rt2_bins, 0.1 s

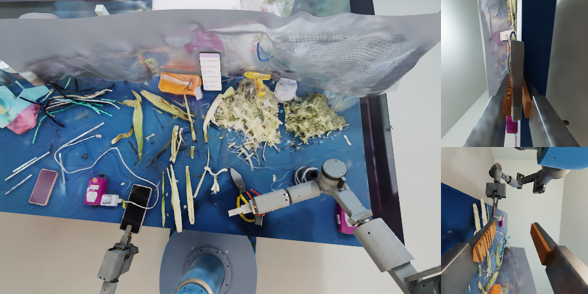R 327 -130 137, -35 94 0, 0 0 100, 42. L 238 242 5, 98 -18 0, 0 0 -100, 9. Camera 339 -148 800, 27 10 -96, 8 -99 -9

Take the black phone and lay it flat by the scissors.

0 128 128 128 128 128 128 95 117 129 128 128 128 128 255
